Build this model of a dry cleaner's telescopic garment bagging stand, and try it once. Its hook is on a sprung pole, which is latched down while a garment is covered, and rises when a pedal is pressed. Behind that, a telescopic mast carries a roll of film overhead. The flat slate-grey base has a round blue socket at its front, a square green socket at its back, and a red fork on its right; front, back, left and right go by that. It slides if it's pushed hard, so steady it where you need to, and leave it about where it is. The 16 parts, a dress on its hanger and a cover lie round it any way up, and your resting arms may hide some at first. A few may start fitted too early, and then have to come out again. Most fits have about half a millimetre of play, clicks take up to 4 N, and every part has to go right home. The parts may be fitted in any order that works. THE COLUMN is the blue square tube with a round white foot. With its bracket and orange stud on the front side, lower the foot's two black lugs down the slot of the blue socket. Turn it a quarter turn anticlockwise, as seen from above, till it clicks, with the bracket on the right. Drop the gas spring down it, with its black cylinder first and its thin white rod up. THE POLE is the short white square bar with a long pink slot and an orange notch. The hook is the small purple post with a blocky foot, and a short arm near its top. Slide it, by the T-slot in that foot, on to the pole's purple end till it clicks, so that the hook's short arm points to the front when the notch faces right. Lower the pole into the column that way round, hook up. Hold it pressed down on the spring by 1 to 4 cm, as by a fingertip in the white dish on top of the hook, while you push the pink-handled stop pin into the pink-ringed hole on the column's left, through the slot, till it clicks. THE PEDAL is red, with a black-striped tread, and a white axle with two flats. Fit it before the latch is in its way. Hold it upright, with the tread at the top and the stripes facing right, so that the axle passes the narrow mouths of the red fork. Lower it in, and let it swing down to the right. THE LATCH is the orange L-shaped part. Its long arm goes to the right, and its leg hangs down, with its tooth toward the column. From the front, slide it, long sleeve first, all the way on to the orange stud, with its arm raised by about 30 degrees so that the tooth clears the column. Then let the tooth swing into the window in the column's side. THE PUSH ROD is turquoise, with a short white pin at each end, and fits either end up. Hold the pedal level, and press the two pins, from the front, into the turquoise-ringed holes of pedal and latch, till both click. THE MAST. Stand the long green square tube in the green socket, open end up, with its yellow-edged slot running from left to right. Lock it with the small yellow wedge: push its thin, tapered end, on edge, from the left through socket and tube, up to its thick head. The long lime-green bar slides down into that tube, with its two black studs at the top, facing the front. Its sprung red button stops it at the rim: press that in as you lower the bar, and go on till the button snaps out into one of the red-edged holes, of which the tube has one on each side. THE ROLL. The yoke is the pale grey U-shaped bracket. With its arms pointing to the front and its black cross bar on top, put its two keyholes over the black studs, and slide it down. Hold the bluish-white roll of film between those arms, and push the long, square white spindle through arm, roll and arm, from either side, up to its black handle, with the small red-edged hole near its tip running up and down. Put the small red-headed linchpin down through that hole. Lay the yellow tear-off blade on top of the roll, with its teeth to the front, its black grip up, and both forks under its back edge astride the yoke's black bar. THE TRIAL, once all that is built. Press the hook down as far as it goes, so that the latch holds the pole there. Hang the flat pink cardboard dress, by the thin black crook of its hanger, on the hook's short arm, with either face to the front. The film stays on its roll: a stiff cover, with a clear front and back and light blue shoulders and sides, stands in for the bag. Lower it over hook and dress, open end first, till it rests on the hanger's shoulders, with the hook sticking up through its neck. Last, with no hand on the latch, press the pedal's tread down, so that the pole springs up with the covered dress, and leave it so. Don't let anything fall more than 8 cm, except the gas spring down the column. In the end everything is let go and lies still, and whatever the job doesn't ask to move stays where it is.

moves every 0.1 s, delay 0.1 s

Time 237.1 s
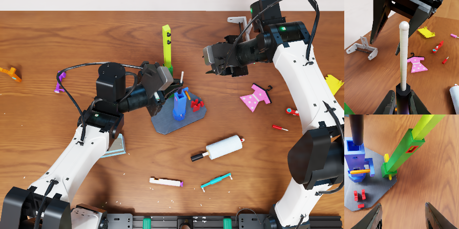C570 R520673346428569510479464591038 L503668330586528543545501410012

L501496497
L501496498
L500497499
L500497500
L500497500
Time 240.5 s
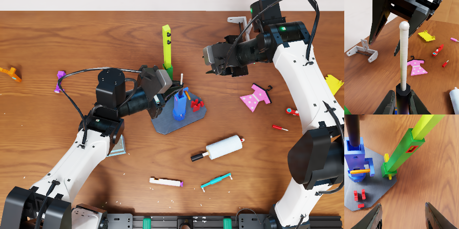C570 R520673346428569510479464591037 L503669329586525545546501411012

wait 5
L500501500
L500502500
L500504500
L500505500
L500507500
L500507500
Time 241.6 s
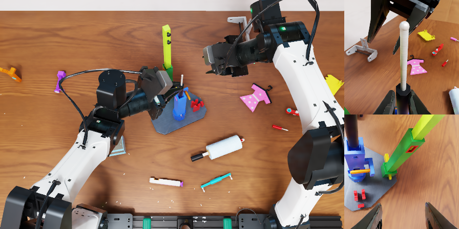C570 R520673346428569510479464591037 L504669329586524545546501411012

L500507500
L500506501
L500506501
L500505501
L500505501
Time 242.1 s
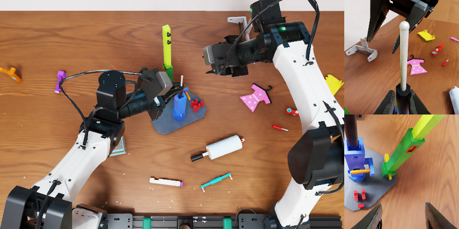C570 R520673346428569510479464591037 L504669328586524545546501411012

L500506501
L500505501
L500503500
hold
hold
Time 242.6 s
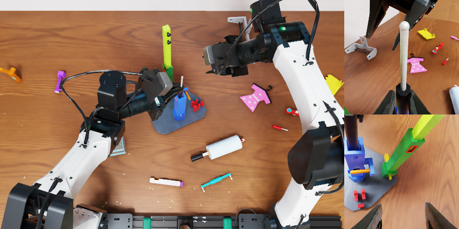C570 R520673346428569510479464591037 L504671329586525545546500411012

L500502500
L500505500
L500508500
L500510500
L500510500
L500508500
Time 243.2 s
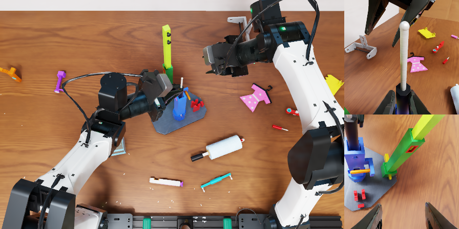C570 R520673346428569510479464591037 L504673329586525545546501411012

L500507500
L500506500
L500504500
L500503500
hold
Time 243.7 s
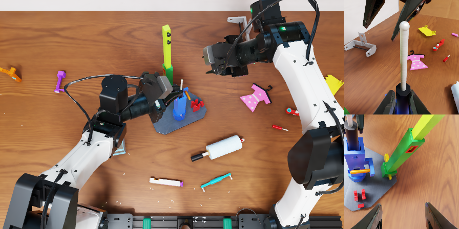C570 R520673346428569510479464591037 L504676329586525545546501411012

hold
L500501500500500500514
L500501500500500500512
L500501500500500500509
hold
hold
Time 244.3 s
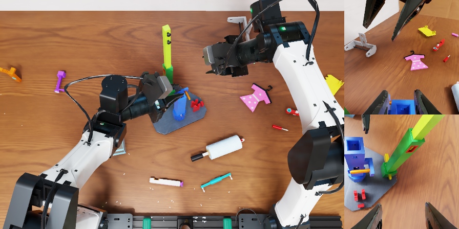C570 R520673346428569510479464591037 L504676329586525545546501411023

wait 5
L496499499
L492498499
L482496493
L474493487500500501500
L472493478501502506500
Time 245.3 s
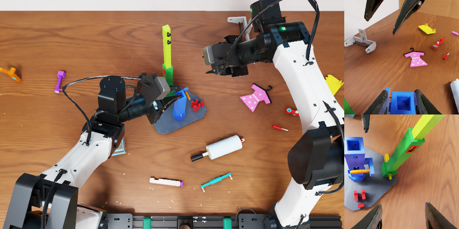C570 R520673346428569510479464591037 L501678328585527545547498412023

L476491473504506509500
L484498471506510515517
L491503472507512518517
L495501476510514521509
L495496482513514522500
